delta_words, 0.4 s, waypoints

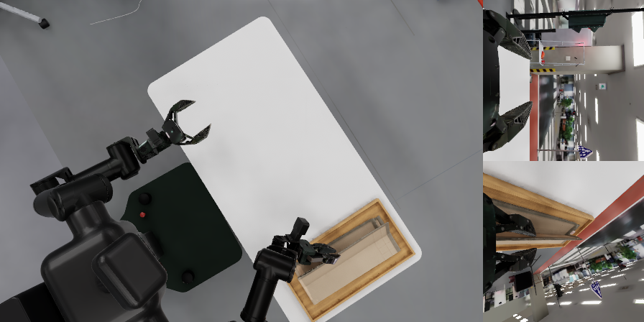R 351 1336 -249, 92 36 -12, 28 -85 -44, 29. L -120 1214 269, 83 -5 56, 56 0 -83, 94. Camera 1440, 0 100 7, 100 0 0

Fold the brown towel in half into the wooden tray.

R left 50 up 22 away 13 tipaway 6 ccw 1 tipleft 3 open 20
